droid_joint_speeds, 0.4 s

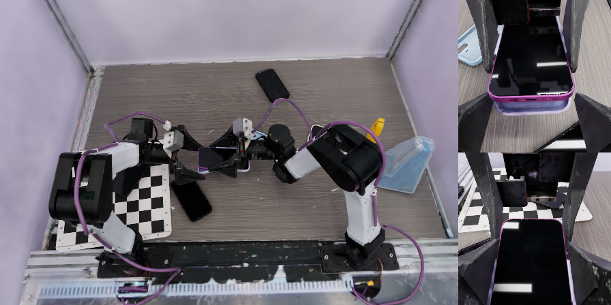R joints 39 115 44 75 -51 5, 265 82 123, 0 100 6, 100 0 -2, 75. L joints -6 92 42 -12 80 61, 262 117 98, -2 -99 -16, -100 2 2, 89. Camera -202 12 948, 50 3 -86, -2 -100 -4

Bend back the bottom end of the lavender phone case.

[0.02, -0.20, 0.09, -0.64, 0.01, -0.26, 0.28, -0.16, -0.17, 0.36, -0.70, -0.50, 0.12, 0.01]
